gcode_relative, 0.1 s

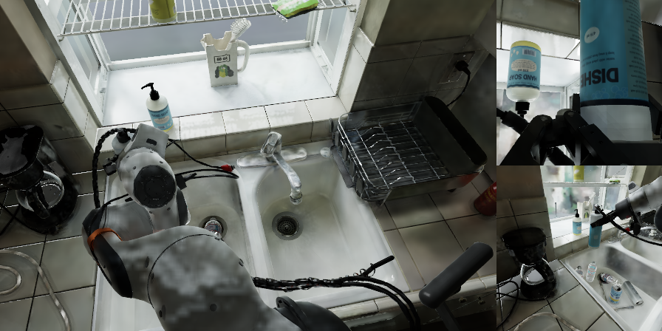R 620 276 252, 74 37 -56, -43 90 2, 62. Camera 61 36 885, 59 -7 -80, -13 -99 -1

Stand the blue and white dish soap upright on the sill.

G91 G1 X18.1 Y-17.1 Z4.9 A0.0 B-0.1 C-1.7 S45.0
